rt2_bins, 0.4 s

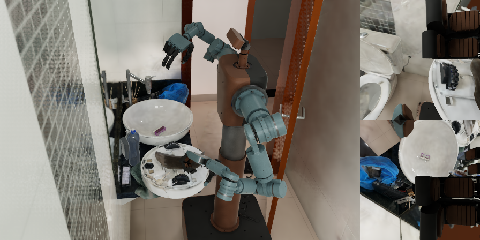R 284 -379 425, 13 -21 -97, -90 -43 -3, 111, tips -77 -54 120, -108 -177 112, -86 -193 106, -14 -81 61, 5 -92 53. L 262 307 165, 34 37 -86, 67 -74 -5, 147, tips -80 47 121, -119 211 86, -92 221 83, -12 82 60, 8 92 53. Camera 464 1496 1307, -9 -82 -56, -99 11 0

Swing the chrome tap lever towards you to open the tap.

1 128 128 128 128 128 128 59 128 128 128 128 128 128 128 128 128 128 128 128 128 128 128 128 128 128 128 128 128 2 128 128 128 128 128 128 128 128 128 128 128 128 128 128 128
